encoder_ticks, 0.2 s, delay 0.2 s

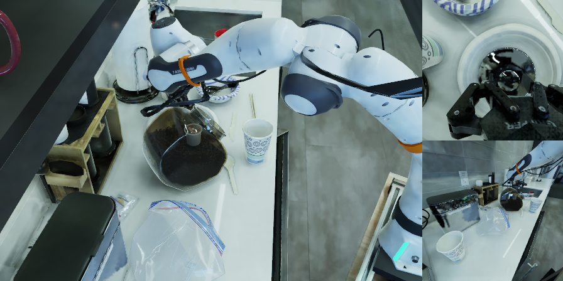R joints 22 51 -35 -77 21 118 -79, 721 -58 35, -6 -12 -99, -91 41 1, 63. Camera 76 858 915, 38 -65 -66, -86 -51 0
2297,2629,1654,1173,2292,3387,1150,63

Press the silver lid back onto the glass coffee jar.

2299,2627,1653,1170,2291,3386,1151,62
